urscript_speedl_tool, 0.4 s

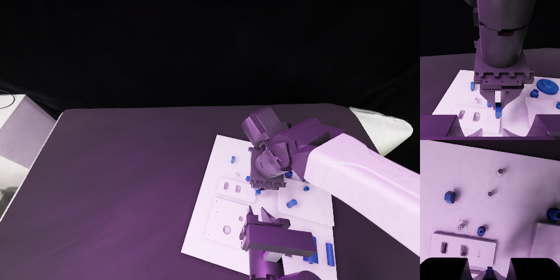R 129 472 150, 2 97 24, 99 0 -12, 9. L 109 450 85, 12 27 95, 99 -1 -12, 27. Camera 547, 0 84 54, 100 0 0

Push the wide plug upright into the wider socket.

speedl(in_tool([0.001, 0.000, -0.001, 0.00, 0.00, 0.00]), a=5) # right
rq_move(255) # right
speedl(in_tool([-0.011, 0.018, 0.011, -0.01, 0.01, 0.00]), a=5) # left
rq_move(162) # left
